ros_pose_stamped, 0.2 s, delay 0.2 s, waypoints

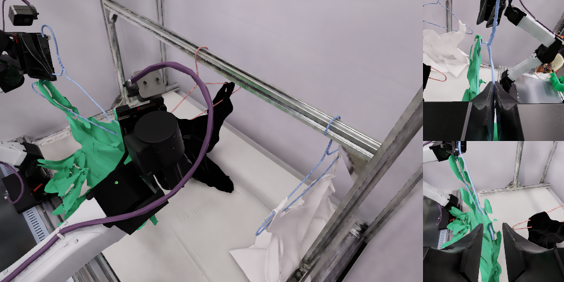R 197 -143 474, 16 99 4, 99 -16 -2, 28. L 141 128 478, 14 -97 20, -97 -10 24, 3. Camera 16 -552 820, 52 52 -68, 73 -68 4
right_pose: {position: {x: 0.1972, y: -0.1435, z: 0.4736}, orientation: {x: -0.533, y: -0.444, z: -0.545, w: 0.471}}
right_gripper: {position: 0.0280}
left_pose: {position: {x: 0.1409, y: 0.1279, z: 0.4785}, orientation: {x: 0.526, y: -0.353, z: 0.520, w: 0.573}}
left_gripper: {position: 0.0035}

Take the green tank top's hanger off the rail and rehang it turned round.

right_pose: {position: {x: 0.1975, y: -0.1441, z: 0.4730}, orientation: {x: -0.534, y: -0.446, z: -0.542, w: 0.472}}
right_gripper: {position: 0.0269}
left_pose: {position: {x: 0.1383, y: 0.1278, z: 0.4790}, orientation: {x: 0.518, y: -0.364, z: 0.523, w: 0.570}}
left_gripper: {position: 0.0000}
